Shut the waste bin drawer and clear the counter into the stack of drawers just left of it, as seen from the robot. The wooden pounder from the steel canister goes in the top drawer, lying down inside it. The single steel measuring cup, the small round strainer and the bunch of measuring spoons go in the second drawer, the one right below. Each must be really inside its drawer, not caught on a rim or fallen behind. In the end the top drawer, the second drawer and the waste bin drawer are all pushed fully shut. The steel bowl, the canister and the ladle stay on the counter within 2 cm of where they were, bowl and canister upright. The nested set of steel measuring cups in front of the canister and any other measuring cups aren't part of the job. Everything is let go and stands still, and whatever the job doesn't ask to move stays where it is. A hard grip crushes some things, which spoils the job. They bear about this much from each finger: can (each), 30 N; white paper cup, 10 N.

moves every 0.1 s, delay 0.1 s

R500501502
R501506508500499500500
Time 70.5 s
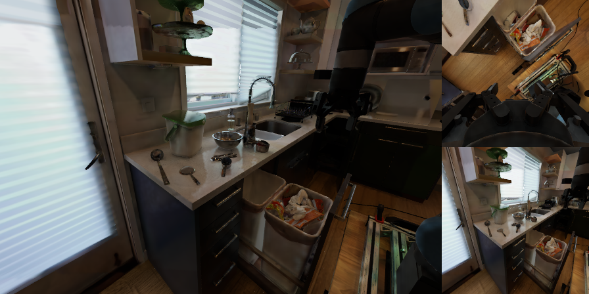C522 R583535372500600498600500510085

R504512516500497501500
R507520525500495501500
R510528532499494501500
R514535538499493501500
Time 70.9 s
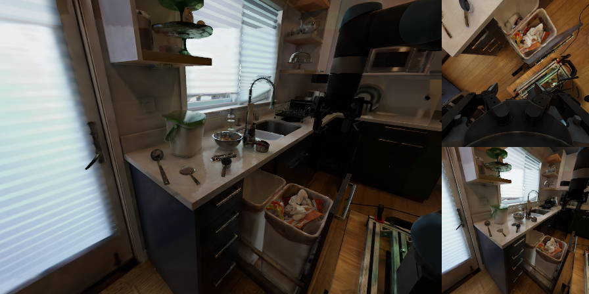C522 R585540380499600499599501515085

R520541542499492502500
R526545544500491502500
R531550545500490502500
R537554543500489502500
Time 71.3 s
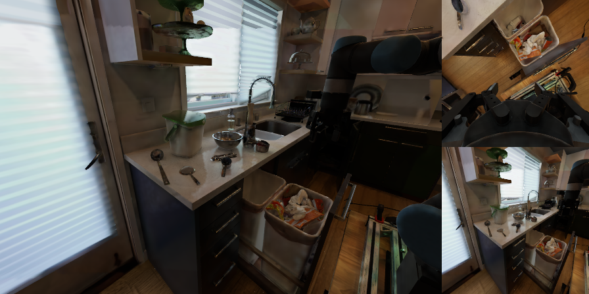C522 R593555397497600499597503526085

R543557540501488503500
R548558535501488503500
R552559530502488502500
R554559523501488502500
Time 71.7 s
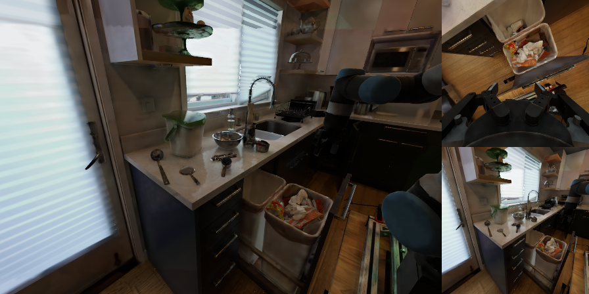C522 R609575411494600501591505540085

R556558516502487502500
R555556509502487502500
R554553502503488502500
R551550496503489501500
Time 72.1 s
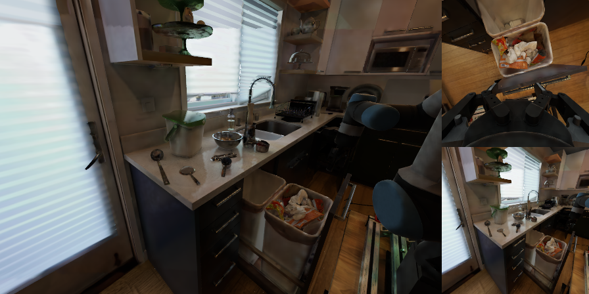C522 R629595417492600503583505555085

R547546491503489501500
R542541487503489500500
R537536484502490501500
R532531483502491500500
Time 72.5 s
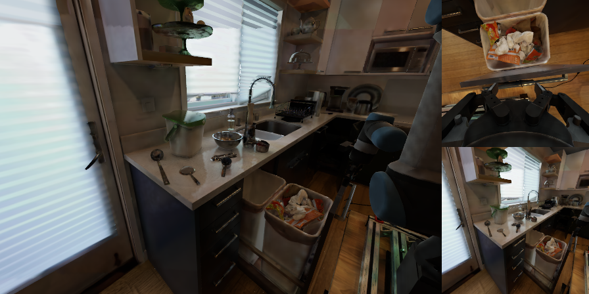C522 R646610414491599507575503566085

R526527484502492500500
R521522484502493500500
R516517486502495501500
R511513488501496501500
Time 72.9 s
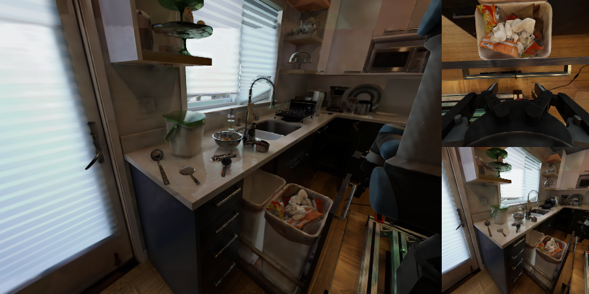C522 R655618410490599509569500573085

R505508492
R501505495
R499502497
R498502497
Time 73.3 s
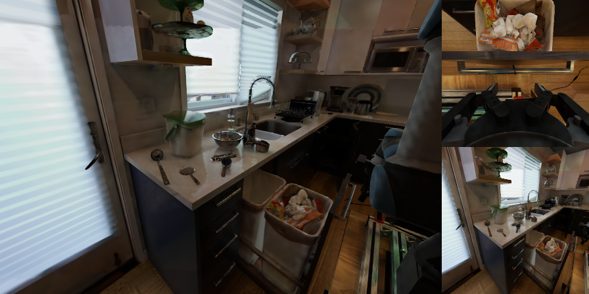C522 R657619409490599510567500574085

R498501497
R498501497
R499501498
hold
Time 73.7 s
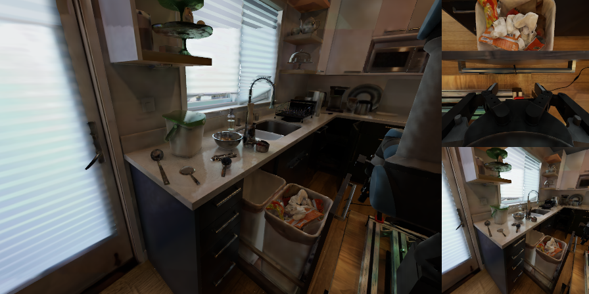C522 R656620408489599509567500574085

hold
hold
R498506501500500500460
R497512502500500500460
R496516503500500500460
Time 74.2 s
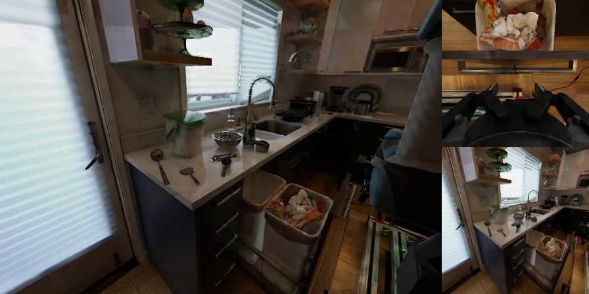C522 R656622408489599509567500574069

R496516503500500500475
R496516503500500500490
R496515504
R497514504
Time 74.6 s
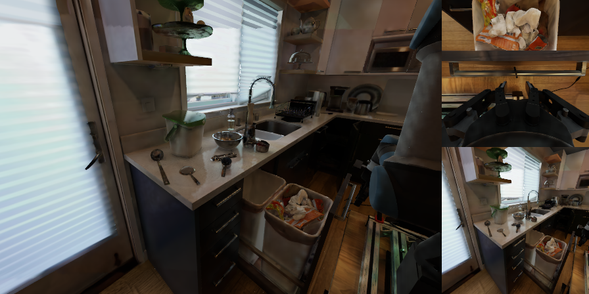C522 R655627409489599509568500574044

R497514504
R497510504
R497505504
R497500504
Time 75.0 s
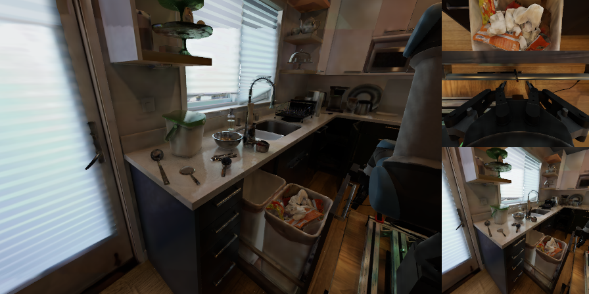C522 R654631410489599509568500574043

R497500504
R497500505
R498500505
R497500505
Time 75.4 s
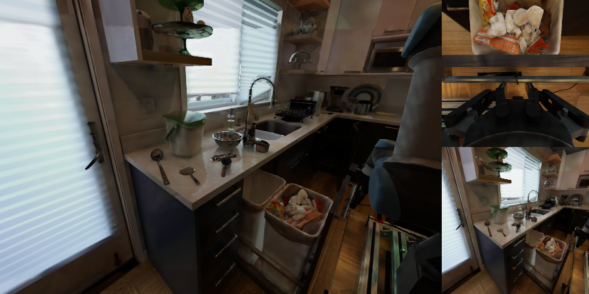C522 R653631411489599509568501574044

R496500506
R493500509
R492500510
R490499512
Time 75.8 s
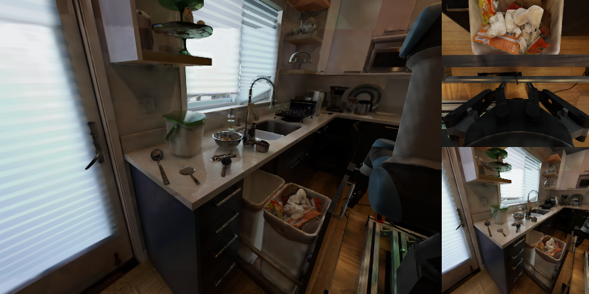C522 R651631413489599509568500574044

R489499513501500501500
R487500514502500502500
R487500515503500502500
R487500515
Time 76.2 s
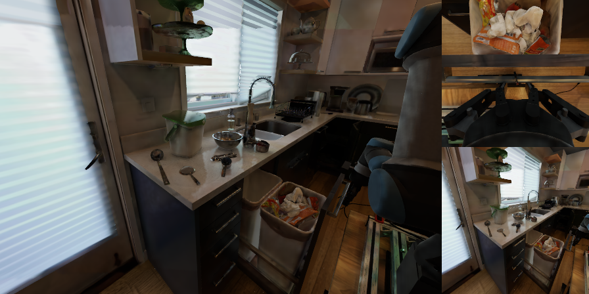C522 R647631416488599510568501574044

R487499515502500501500
R486499515502500502500
R487499514502500502500
R487500515502500502500
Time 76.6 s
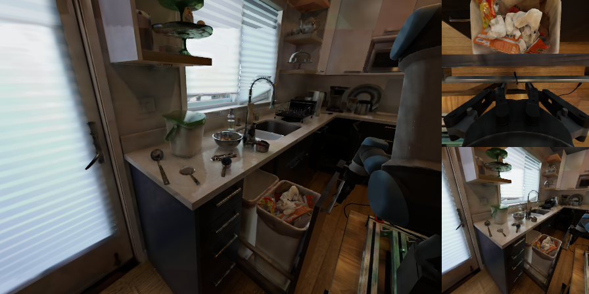C522 R642631420486598512568501573043

R487500515502500502500
R486500515503500502500
R486499515503500502500
R486499515502499502500
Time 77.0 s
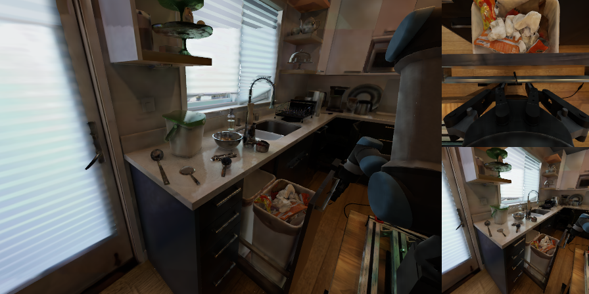C522 R638631424484598514568500573044

R486499515502499502500
R486499515
R486499515503500502500
R486499515502500502500
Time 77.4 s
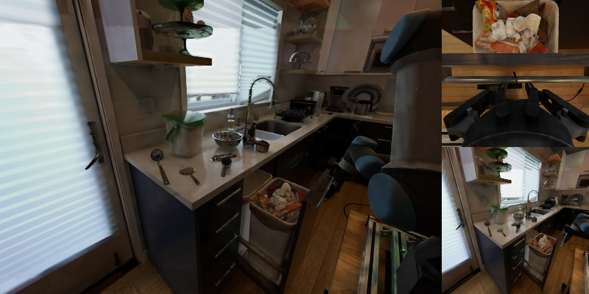C522 R633631429483597516568500574044

R486499515502500502500
R486499515502500502500
R486499515503500502500
R487499515503500502500
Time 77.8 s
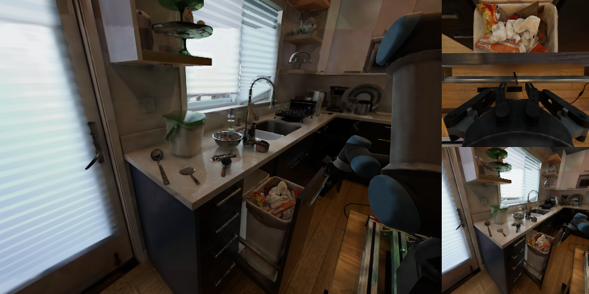C522 R629631433480596518568501573044

R486499515
R486499515502500502500
R486499515502500502500
R487499515502500502500
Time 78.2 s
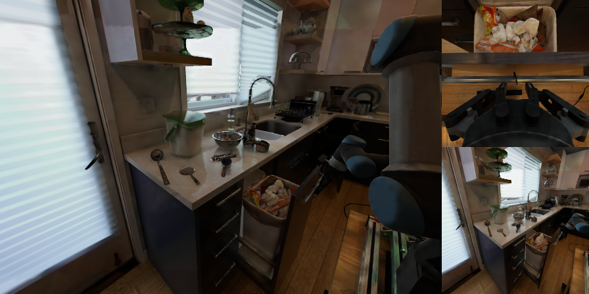C522 R625631437478596519568501573043

R486499515502499502500
R486499515503499502500
R486499515503500502500
R486499515503500502500
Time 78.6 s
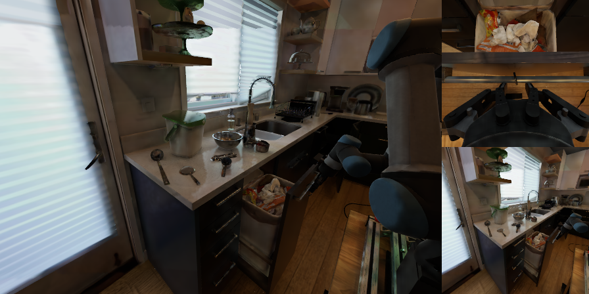C522 R620631441476595521568500573044

R486499515
R486499515502499502500
R486499514
R486499514502500502500
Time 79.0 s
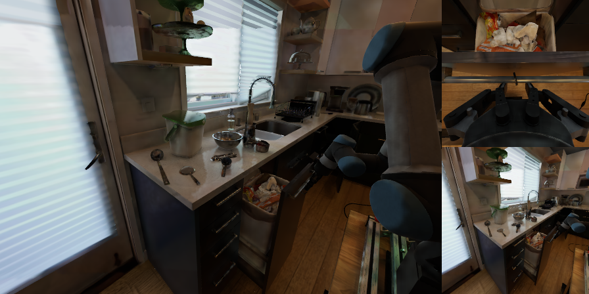C522 R616631445474594523568501574044

R486499515503500502500
R486499515503500502500
R486499515
R486499515502500502500
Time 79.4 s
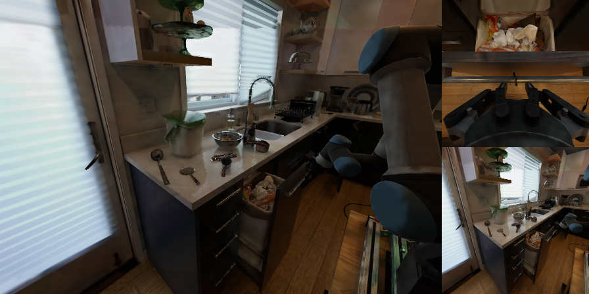C522 R612632449473593525568500573043

R486499515502500502500
R486499514503500502500
R486499514
R486499515502500502500
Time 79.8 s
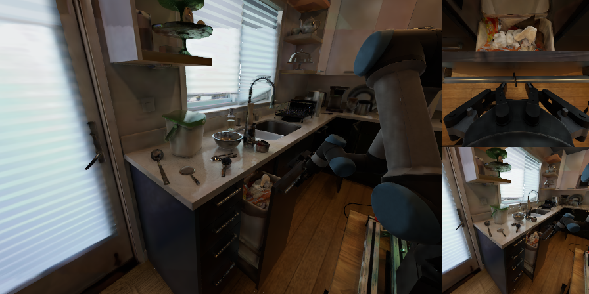C522 R607632453471592527568500573043

R485499515502500502500
R485499515502500502500
R485498514503499502500
R485499514502499502500
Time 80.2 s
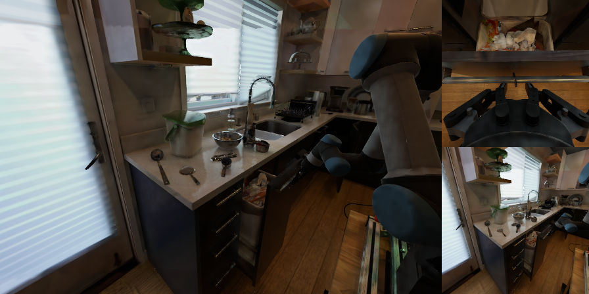C522 R603632457469591528568500573043

R486499514502499502500
R485499515502500502500
R485498514502500502500
R485498514503500502500
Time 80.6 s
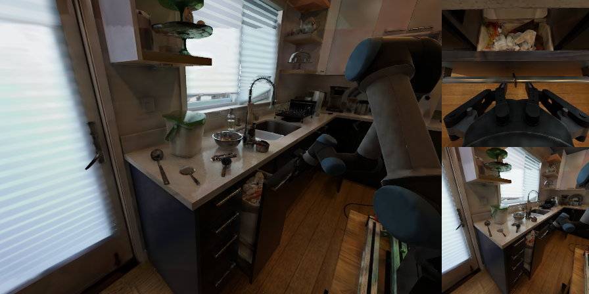C522 R598632461467590530568501573044

R485498514502500502500
R485498515503500502500
R484498515
R485498515503499502500
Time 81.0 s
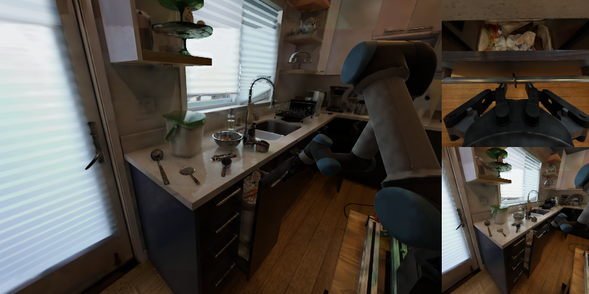C522 R594632465466588532568500573043

R485498514502499502500
R485498514502499502500
R485498514502500502500
R484498515503500502500
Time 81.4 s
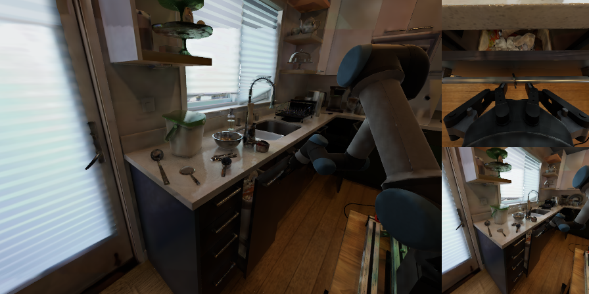C522 R590632469464587533568501573043

R484497515503500502500
R483497516503499502500
R483496515503499502500
R483496515503499503500
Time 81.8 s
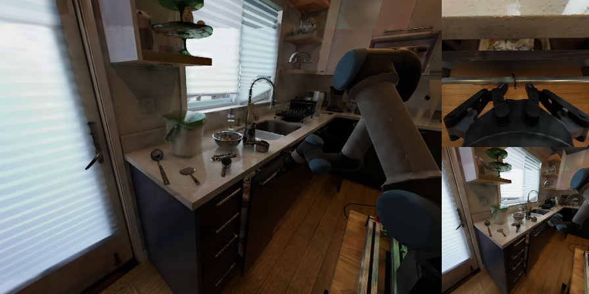C522 R586633473462586534568500573043

R483496515503500502500
R483497515503500502500
R486497514
R488497511
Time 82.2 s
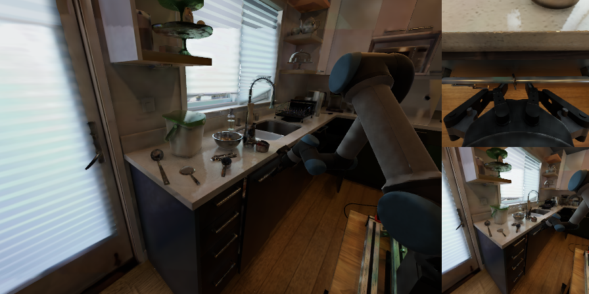C522 R581632478461584537568500573043

R490498508
R492498507
R493499506
R494499505
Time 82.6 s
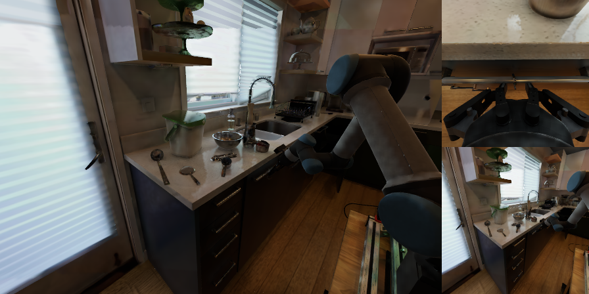C522 R579632480460584537568500573043

R495499504
R495499504
R503487488
R511474472
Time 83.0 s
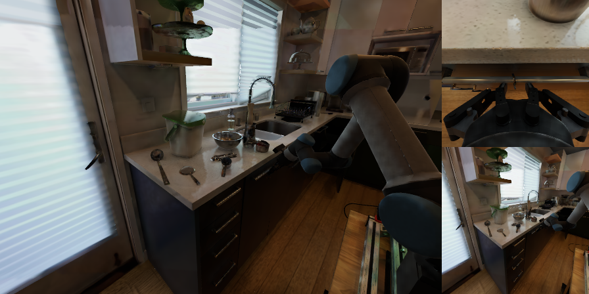C522 R578631480460584537568500573043

R512463458497506504500
R507463456494513508500
R501463454491519511500
R499464453491519511500
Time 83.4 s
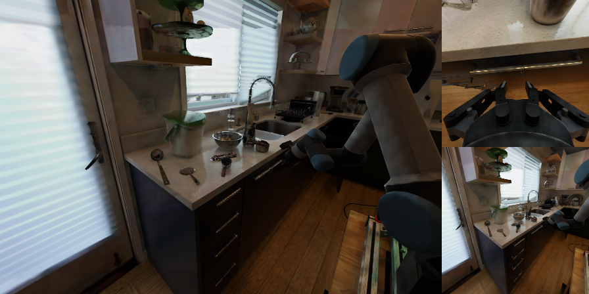C522 R581619463459583536576510564043

R496464453491519511500
R494465453492518510500
R493465453492519510500
R491466453492518510500
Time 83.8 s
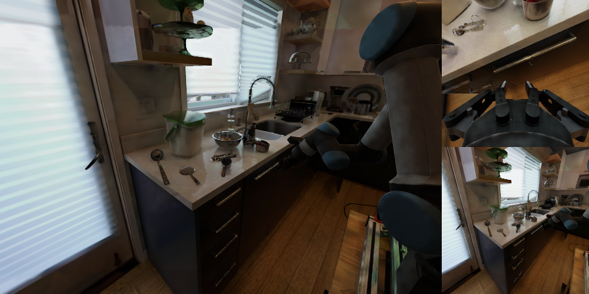C522 R580606446457582537587527542043

R494478470495512507500
R496490488498505503500
hold
hold
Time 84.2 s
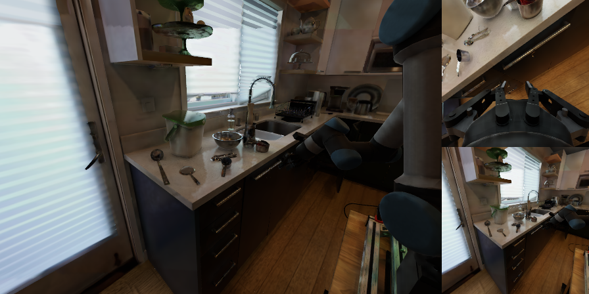C522 R579601438456581538589534531043

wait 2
R498500500
R495503501499501501500
R490508501498504501500
R484513502497506502500
R479517502496508503500
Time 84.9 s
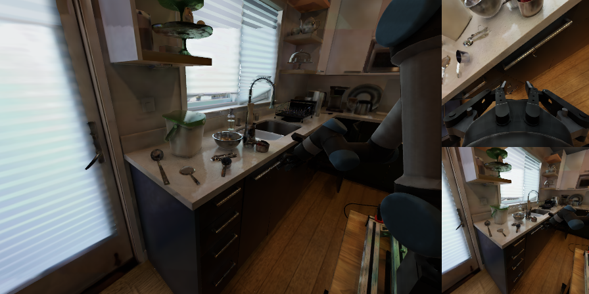C522 R576603438456582538590535527043

R474521501495509504500
R470525500494511505500
R465529497494512505500
R462532495494514506500
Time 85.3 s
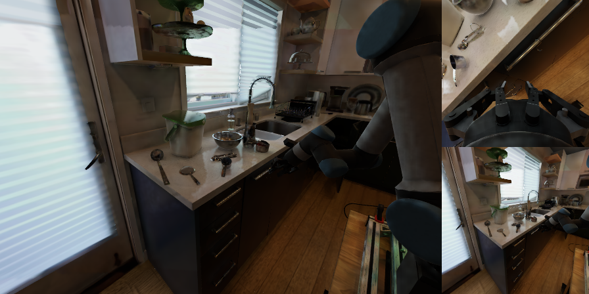C522 R565612438456582538590542512043

R460535492494515506500
R458537489493515507500
R457539485493515508500
R457540481493516508500
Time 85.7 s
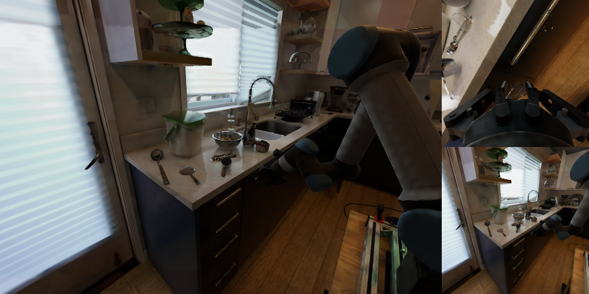C522 R550625434457581539586550492043

R459541477493516509500
R460541474494516509500
R463540471494515509500
R466539469494514509500
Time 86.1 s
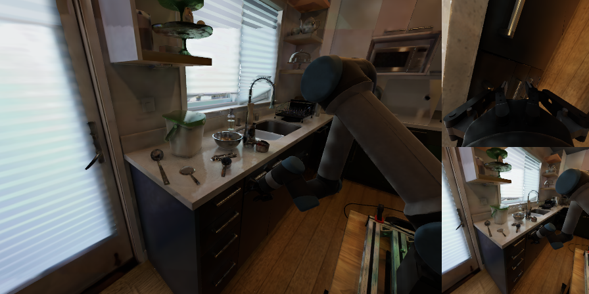C522 R536639425456580541576557471043

R470536469494513509500
R474534470495512509500
R478530471495511507500
R483526474496509507500
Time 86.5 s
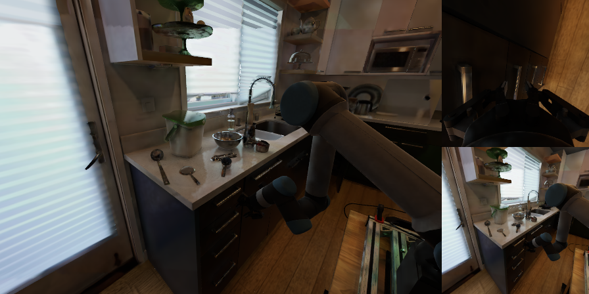C522 R526651414454578543564563456043

R487521478496507505500
R491516484497505504500
R494510489498504502500
R498505495
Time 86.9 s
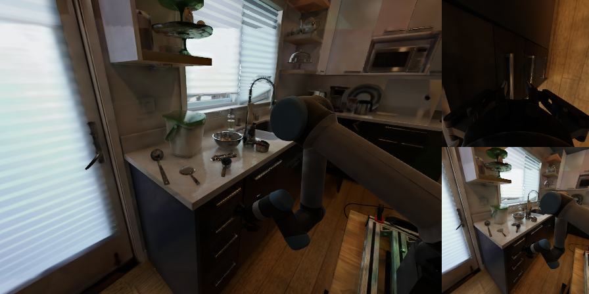C522 R522657407453577543557564448043

R500502498
hold
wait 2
R497504504500499500491
R493507507500499500491
